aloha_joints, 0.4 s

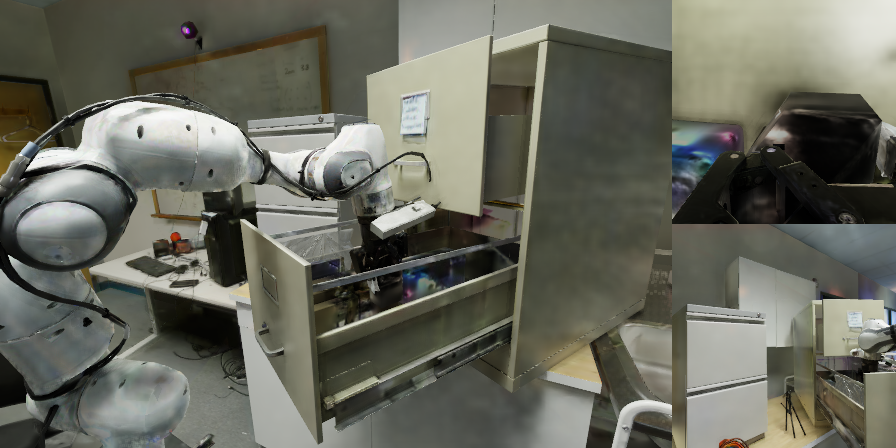R joints 20 -17 -43 -115 -14 112 -81, 472 -265 270, 16 -7 -99, -87 46 -17, 57. Camera -165 -553 590, 81 53 -24, 54 -84 -5
[0.348, -0.294, -0.755, -2.016, -0.241, 1.957, -1.413, 0.71]

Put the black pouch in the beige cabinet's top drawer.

[0.265, -0.416, -0.584, -1.812, -0.301, 1.708, -1.104, 0.21]
